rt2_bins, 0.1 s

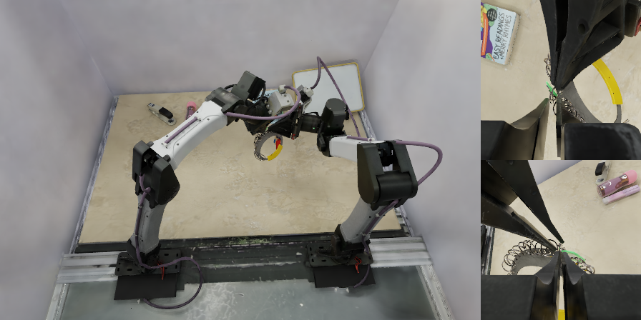R 379 -111 209, 27 96 -2, 90 -26 -36, 2. L 377 -80 209, 30 -61 -74, -94 -30 -13, 8. Camera -149 13 879, 52 -2 -86, -4 -100 -1

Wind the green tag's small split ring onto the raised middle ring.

0 127 128 128 128 128 128 255 128 128 128 127 128 129 255
